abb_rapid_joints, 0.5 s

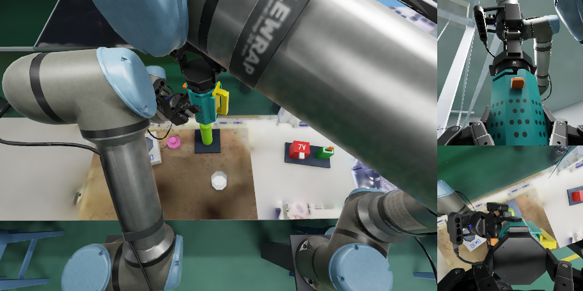R joints -34 -95 -74 -101 91 77, 401 50 408, 1 -1 -100, -37 -93 0, 69. L joints -84 -134 -94 -194 52 231, 400 50 327, -30 -63 71, -91 40 -3, 69. Camera 72 7 749, 41 1 -91, 0 -100 -1
T_ROB_R: MoveAbsJ [-34.3,-94.8,-73.5,-101.3,90.9,77.4], vmax, fine, tool0;
T_ROB_R: g_MoveTo 69.1;
T_ROB_L: MoveAbsJ [-83.8,-133.9,-94.1,-194.3,51.8,231.4], vmax, fine, tool0;
T_ROB_L: g_MoveTo 69.4;

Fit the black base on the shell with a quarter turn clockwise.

T_ROB_R: MoveAbsJ [-34.4,-94.1,-77.1,-98.2,90.9,77.3], vmax, fine, tool0;
T_ROB_R: g_MoveTo 28.7;
T_ROB_L: g_MoveTo 28.7;
